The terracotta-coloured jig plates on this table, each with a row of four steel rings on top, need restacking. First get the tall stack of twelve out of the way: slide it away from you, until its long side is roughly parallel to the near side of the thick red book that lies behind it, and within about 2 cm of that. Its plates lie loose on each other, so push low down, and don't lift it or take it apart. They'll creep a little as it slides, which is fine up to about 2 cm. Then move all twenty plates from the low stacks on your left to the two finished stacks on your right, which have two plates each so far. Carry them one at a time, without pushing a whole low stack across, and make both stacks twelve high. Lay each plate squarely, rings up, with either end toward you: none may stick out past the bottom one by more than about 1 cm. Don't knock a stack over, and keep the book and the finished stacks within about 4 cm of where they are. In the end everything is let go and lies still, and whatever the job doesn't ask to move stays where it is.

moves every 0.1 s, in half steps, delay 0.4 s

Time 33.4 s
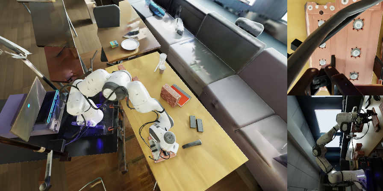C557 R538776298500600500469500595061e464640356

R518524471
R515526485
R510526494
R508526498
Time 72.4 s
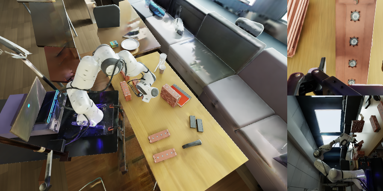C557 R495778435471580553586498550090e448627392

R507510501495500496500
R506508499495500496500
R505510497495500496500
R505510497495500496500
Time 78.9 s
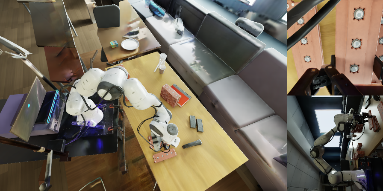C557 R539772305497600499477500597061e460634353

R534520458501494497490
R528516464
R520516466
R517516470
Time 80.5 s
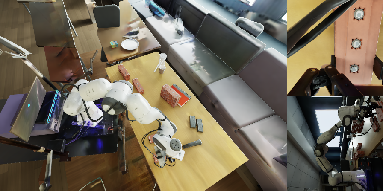C557 R547781287502600498471502596061e465647342

R500498496
R500500496
hold
hold
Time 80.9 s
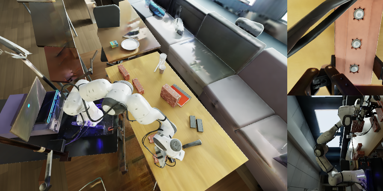C557 R548781287501600499470501595061e465647341

R500502504
hold
hold
hold
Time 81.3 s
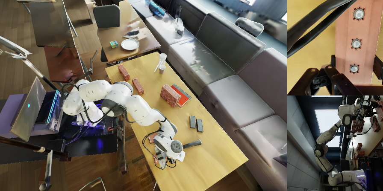C557 R548780286501600500470500595061e464648340

hold
R496508497
R494520497
R494518497
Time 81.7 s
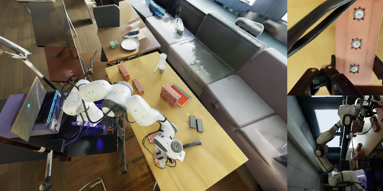C557 R548781287501600500469500595061e465648340

R496514497
R500508496499500498514
R503504496499502498512
R503504496499502498512
R503504496499502498505
R500504496
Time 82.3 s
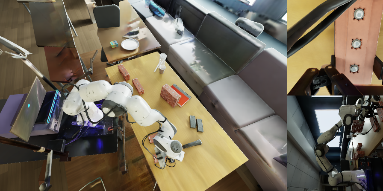C557 R547783287500600500469500595061e465649339

R500504496
R501504497
hold
hold
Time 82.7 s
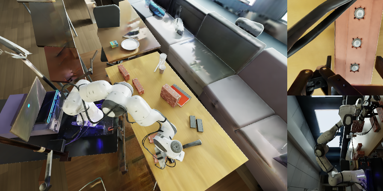C557 R547782287500600500469500595073e465649339

hold
hold
R500486504502500499516
R498472508502500499516
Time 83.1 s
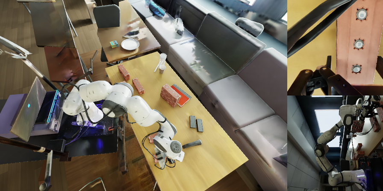C557 R547783286500600500470500595073e465649339

R492452527502500499514
R483432548502500499505
R469426572501504502500
R457428591501508502500
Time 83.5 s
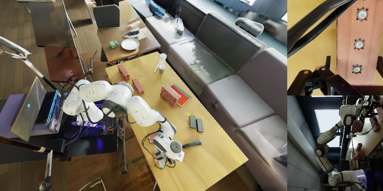C557 R547783286500600500470501595080e465649339

R446438601502512503500
R438448603501516502500
R435454600501518502500
R434460599501520502500
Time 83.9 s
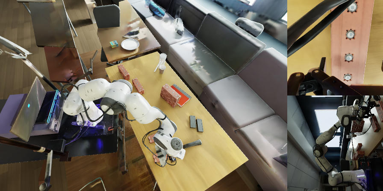C557 R548776292502600500471501596089e463643343

R435462600501520502500
R436464599501520502500
R437466601501522502500
R437470601500524500500
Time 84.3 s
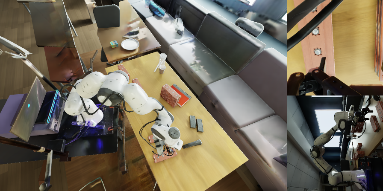C557 R543771307501600500478501598089e459634351

R438470599502524499500
R438474599502526499500
R438474599502526499500
R440474598503528501500
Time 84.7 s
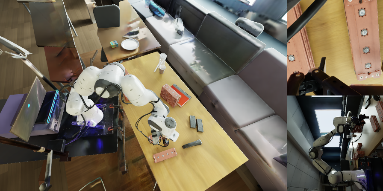C557 R538768321500600499489501599089e455627358

R440476598503528501500
R442478597502528499500
R441480595502528499500
R441480595502528499500
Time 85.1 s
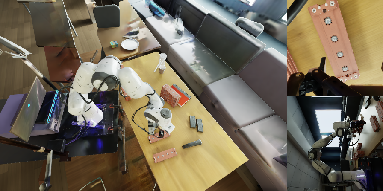C557 R533767335500600499501501600089e451622365

R441482595503530501500
R442482594503530501500
R442482594502530499500
R444484593502530499500
